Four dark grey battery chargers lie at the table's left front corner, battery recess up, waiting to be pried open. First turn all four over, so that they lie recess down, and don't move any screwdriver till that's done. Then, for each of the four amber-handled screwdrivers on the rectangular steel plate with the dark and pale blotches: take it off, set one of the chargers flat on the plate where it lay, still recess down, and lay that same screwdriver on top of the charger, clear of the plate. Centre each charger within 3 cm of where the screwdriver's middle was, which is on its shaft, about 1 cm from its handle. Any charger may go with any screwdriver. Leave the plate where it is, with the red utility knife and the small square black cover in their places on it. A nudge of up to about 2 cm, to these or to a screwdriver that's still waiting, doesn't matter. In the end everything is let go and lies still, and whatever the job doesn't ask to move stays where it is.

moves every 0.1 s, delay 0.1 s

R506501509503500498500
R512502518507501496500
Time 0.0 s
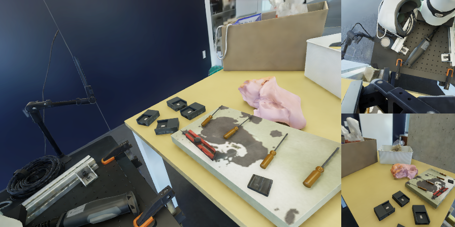C530 R447483309487594469427513567087e358425265

R520503530511501493500
R524504538514502492500
R526505541515503491500
R526505542516503491500
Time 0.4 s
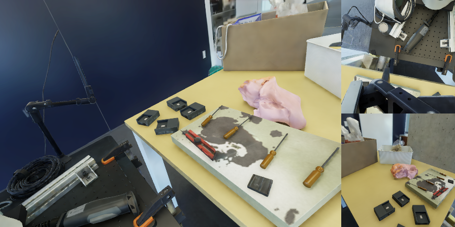C530 R453483317494597477428511568087e359425266

R526506542516503491500
R525507543516502491500
R524508543516502491500
R523508542516502491500
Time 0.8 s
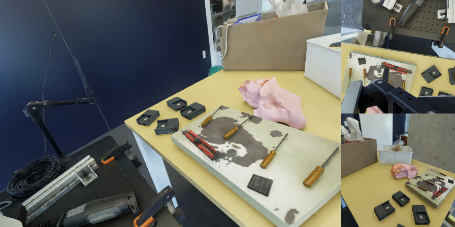C530 R462484330505600494430508571087e361424266

R515507530512502494500
R513506527511502495500
R512505525510501495500
R512505524510501495500
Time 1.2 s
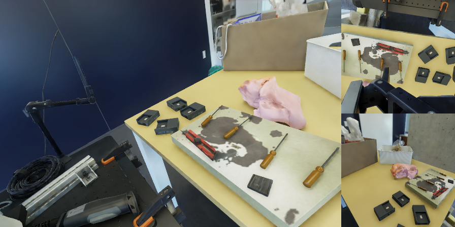C530 R468485339512599505431505572087e362424266

R509505521509501496500
R507505519508501497500
R506504516507501498500
R505504514506501498500
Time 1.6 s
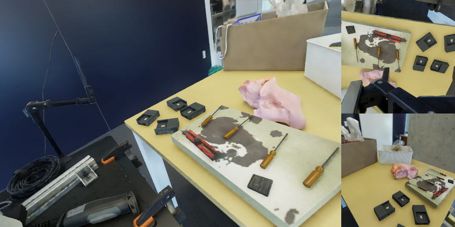C530 R471485344516598511431503572087e363423266

R504504513506501498500
R504504513506501498500
R504504513506501499500
R503504511505501499500
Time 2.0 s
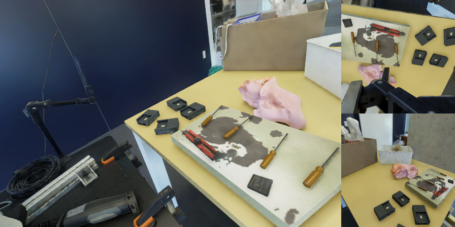C530 R473486346518597514431503572087e363423266

R501503509504501500500
R500503507503501500500
R499503506503501500500
R499502505
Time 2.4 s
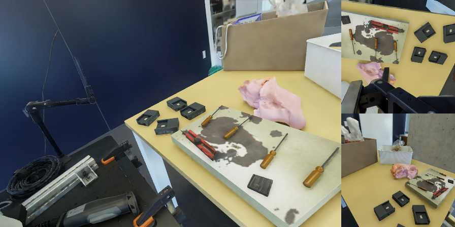C530 R474486347519597516431502572087e364423266

R498502505
R498502503
R498502502
hold
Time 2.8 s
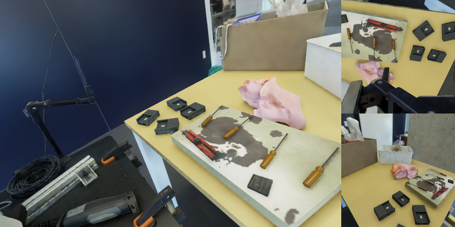C530 R473486348519597517431500573087e364423266

hold
hold
R499498499
R499499499
hold
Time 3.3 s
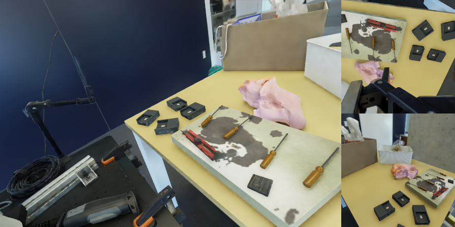C530 R473487349519597518431500573087e364423266

hold
hold
hold
hold
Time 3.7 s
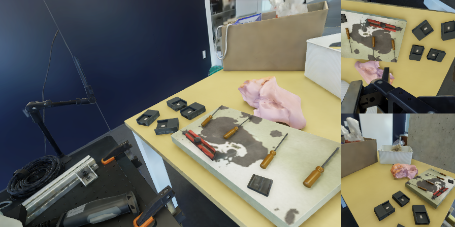C530 R473487349519597518431500573087e364423265

hold
R504510506
R507520512500501499500
R511532519501502499500
R513540524
R515544527500502500500
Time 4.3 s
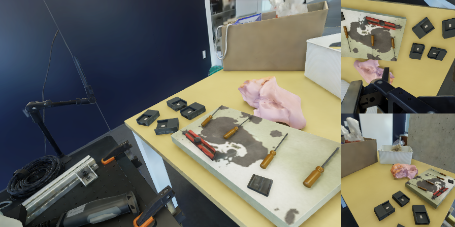C530 R475493352521596519432500574087e366422267

R516544528500503500500
R516544529
R516544529500503499500
R516543529
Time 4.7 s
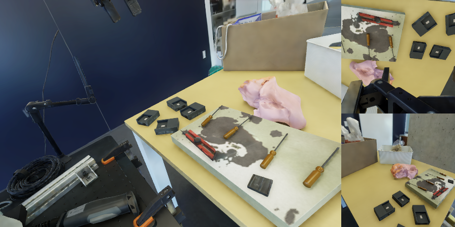C530 R479505359522595520434500575087e373419273

R516544529500502499500
R516544529500502499500
R516544529500502499500
R517545528500502499500
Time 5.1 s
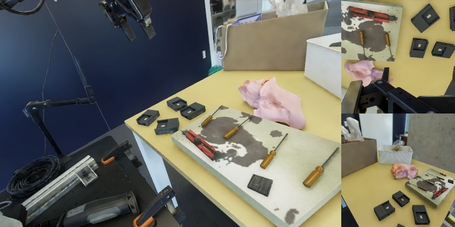C530 R482518367524595521436499577087e382417281

R517545528499502499500
R518545527499502499500
R519545528499502499500
R521545528499502499500
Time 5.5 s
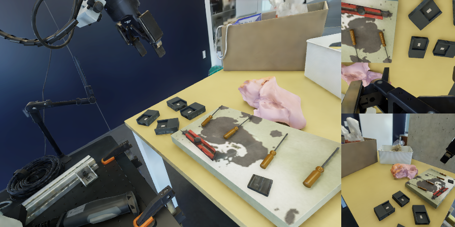C530 R485530374526594522438499579087e392417290

R523545529499502499500
R523546529499502499500
R523546530500502499500
R523547530
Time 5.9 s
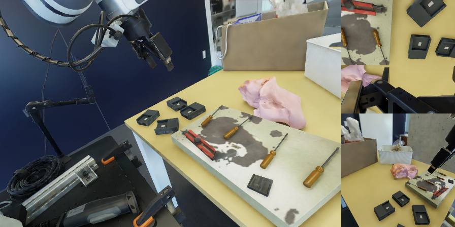C530 R489542381528594521440500580087e403419299

R523547530500502499500
R523548530
R523548530500502499500
R523549530500502499500
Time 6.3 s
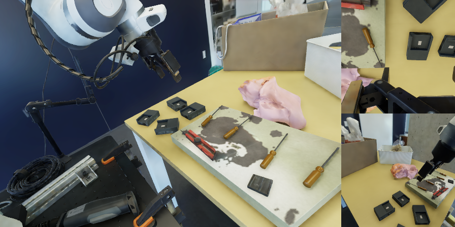C530 R493554388530593522442499582087e414424308

R522550531500502499500
R522550531499502498500
R522550530499502498500
R522551530499502498500
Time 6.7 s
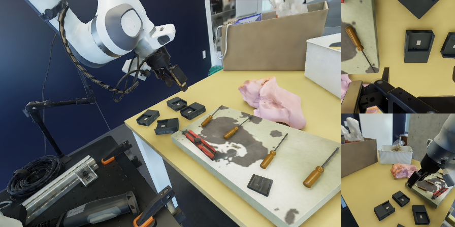C530 R496564395531592522444498583087e422431317

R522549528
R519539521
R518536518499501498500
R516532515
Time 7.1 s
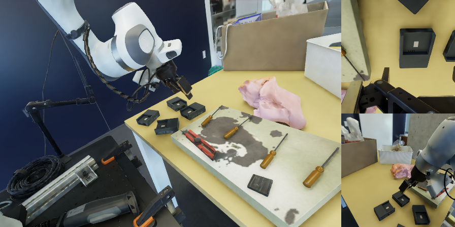C530 R500576403532592522446498584087e427440328

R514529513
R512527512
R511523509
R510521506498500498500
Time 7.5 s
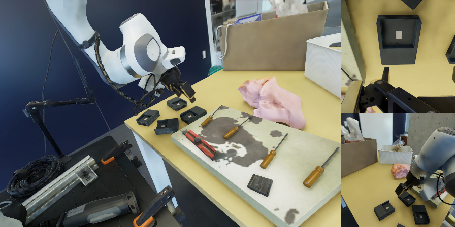C530 R502581406533592522447498585087e429444333

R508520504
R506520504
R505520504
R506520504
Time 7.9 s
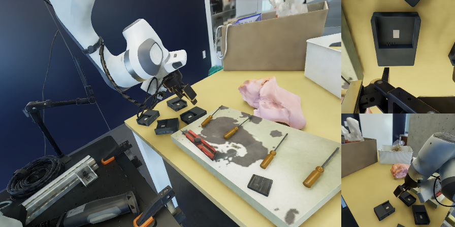C530 R503584407534591522447499585087e429447335

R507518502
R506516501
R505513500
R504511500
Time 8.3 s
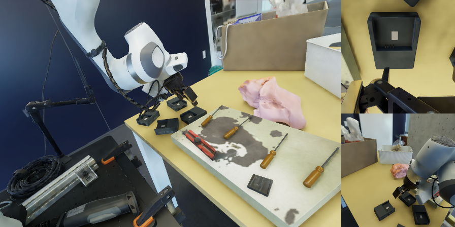C530 R504586408534591522447499585087e430449337

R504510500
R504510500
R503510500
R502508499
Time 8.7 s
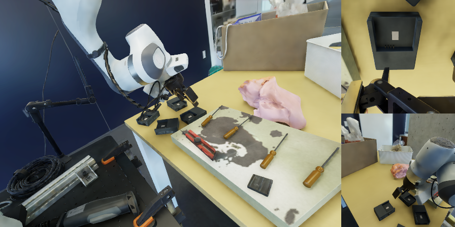C530 R504588408534591522447500585087e430451338

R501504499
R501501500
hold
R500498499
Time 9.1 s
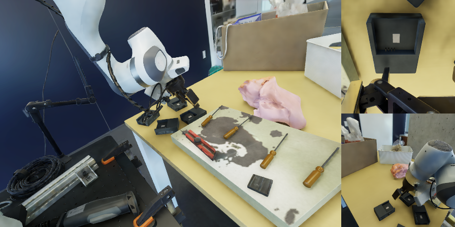C530 R505590408535591521447500585087e431452339

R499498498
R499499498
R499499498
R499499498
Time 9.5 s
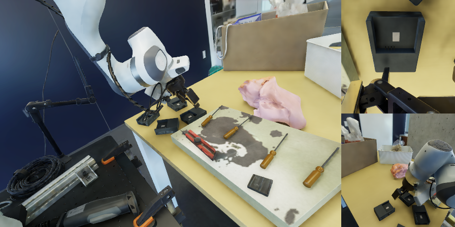C530 R505590408535591521447501585087e431452338

R499499498
R499499498
R499499498
R499495496499501503500
R499492493497501506500
R499491489494501511500
R500490486492500514500
R502491484491499517500
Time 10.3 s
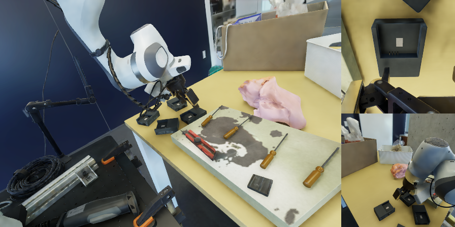C530 R504589405527595514449502586087e434450334

R501494484491499519500
R499497490494498515500
R498500495496498513500
R496503497497498512500
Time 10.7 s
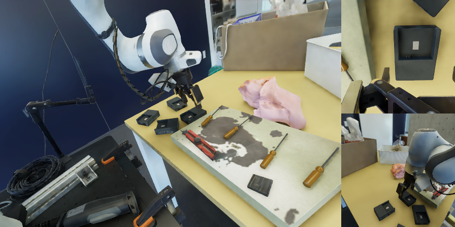C530 R505587398513599504450503586087e439449327

R496506499497499512500
R498509502499499510500
R500512504500499508500
R500515505501498507500
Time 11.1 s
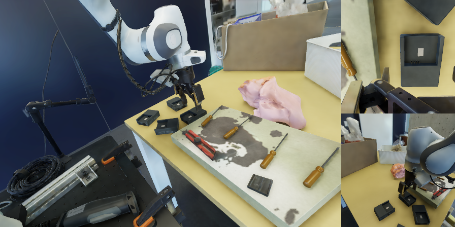C530 R504587396506600499450504586087e441450325

R500514506502498506500
R500511508502498505500
R501507508503499504500
R500505508503499503500
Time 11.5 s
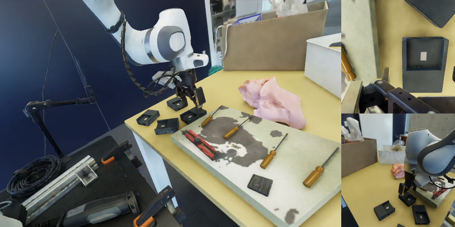C530 R504590395502600497449504586087e443452326

R500504508503499503500
R500504508503499503500
R500504506503499502500
R501504504
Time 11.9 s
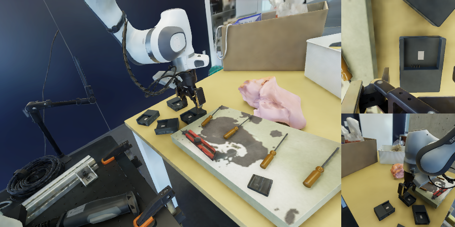C530 R504590397500600499449501586087e443453326

R501503502
R501501502
hold
hold
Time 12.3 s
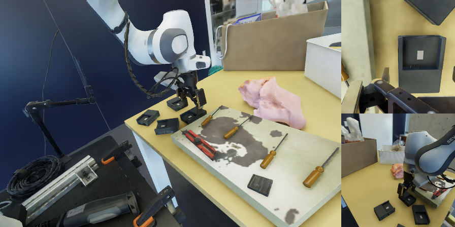C530 R504591397499600500448500586087e444454326

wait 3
R500504500
R500508500
R500511499
R500513499
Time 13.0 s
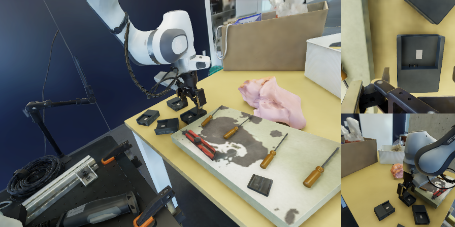C530 R504591398500600500448500586087e445454326

R501511499
R502510499
R503510499
R504509499
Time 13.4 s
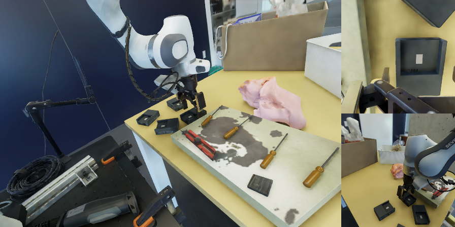C530 R503595398499600500448499586087e445455326

R504507499
R504505499
R504504499
R504502499
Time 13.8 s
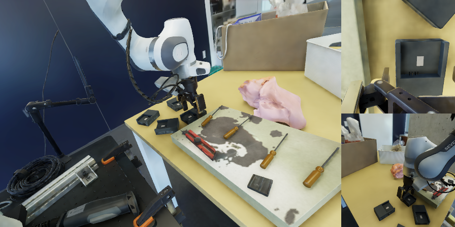C530 R503596398499600501448499586087e446456327

R504502499
R504502499
R502502500
hold
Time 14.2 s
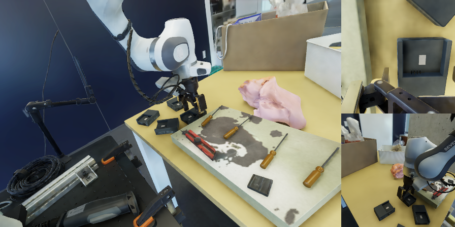C530 R504596397499600501449499586087e446457327

hold
hold
hold
hold
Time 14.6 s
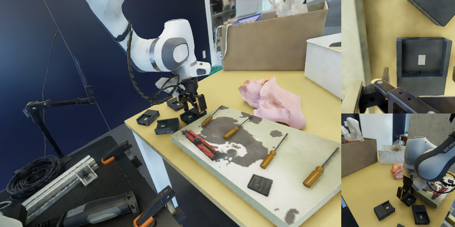C530 R504597398500600500448500585087e446457327

hold
hold
hold
R500500500500501500460
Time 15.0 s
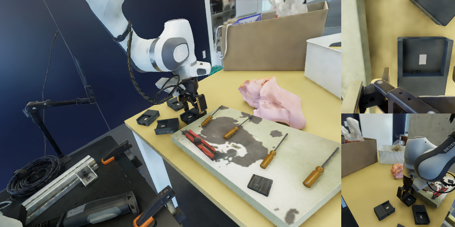C530 R504597397500600500448500585087e446457327

R500500500500501500460
R500500500500501500460
R500499500500500500460
R500499500500500500460
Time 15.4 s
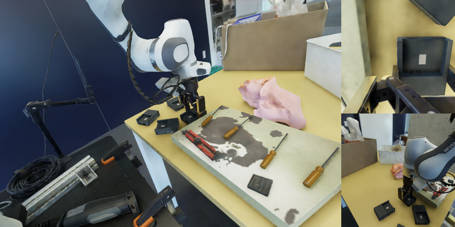C530 R504597397500600500448500586066e446457327

R500499500500500500460
R500488500500500500460
R500477500
R499465501500497501490
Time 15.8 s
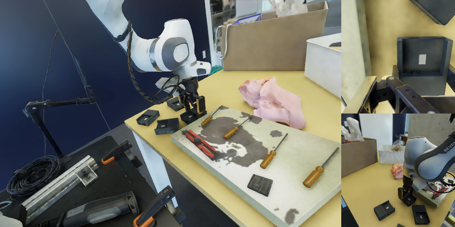C530 R505596398501600500448500586066e445456327

R498455501499493501490
R496459502499486502490
R495466503498479502490
R495479503498474502490
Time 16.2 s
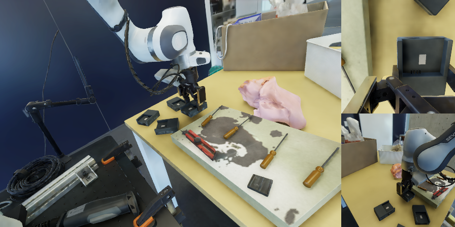C530 R506586401502600501441500581066e444453326

R496489504498472502490
R497495505498471503490
R499497506499471503490
R500499508499471503490
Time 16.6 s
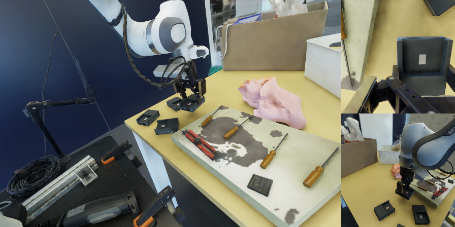C530 R506584403502600500422502562066e444453325

R501500509499472503490
R501503509499473503490
R501504509499474503490
R501512508499478503490
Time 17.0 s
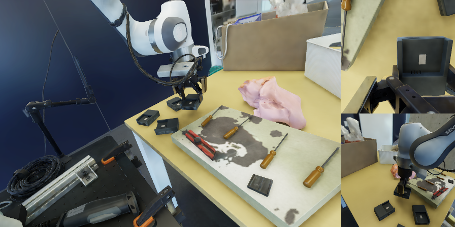C530 R506585406502600500409502540066e446455325

R501517507499481503490
R501516504499486503490
R501516503499491503490
R501513501500494502490
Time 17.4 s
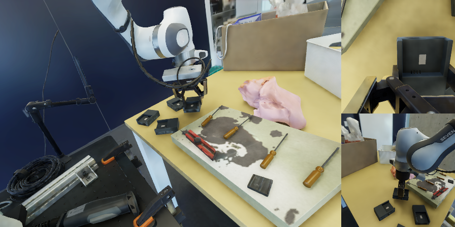C530 R506590407502600500404502528066e448459327

R500510501500496502490
R500508501500496502490
R501506502501497502490
R501506502501497501490
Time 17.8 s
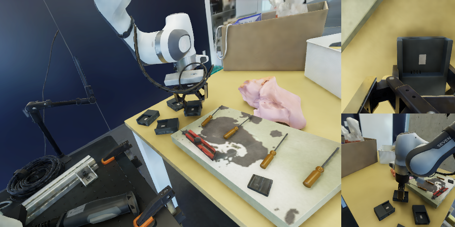C530 R506594407501600499404501527066e449462327

R501507502501497501490
R501507502501497501490
R502505502501497501490
R502502503501497500490
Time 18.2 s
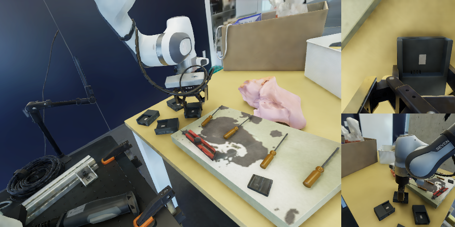C530 R506596407500600499404500527066e450463328

R502500503501497500490
R502498502501497500490
R502498502
R502498502
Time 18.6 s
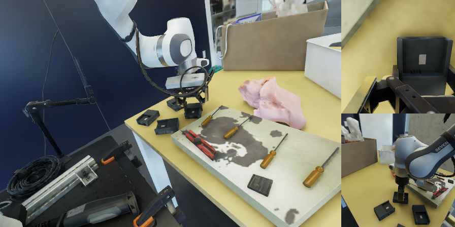C530 R506596407500600499403501526066e450464328

R501499502
hold
hold
hold
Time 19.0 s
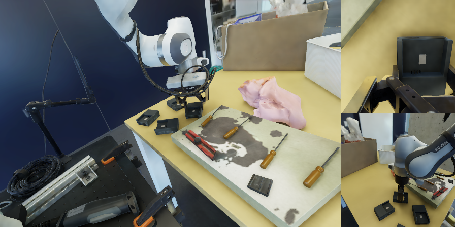C530 R507596407501600499403501524066e450464328

hold
R499500501501501501521
R499499501501501501521
R499498500501501501521
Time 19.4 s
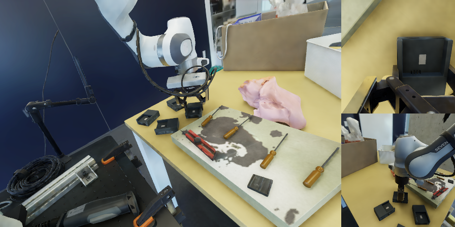C530 R507596407501600499403501524069e450464328

R499498500500500501514
R499488499502500500505
R498478499503500500500
R498474497509500499500
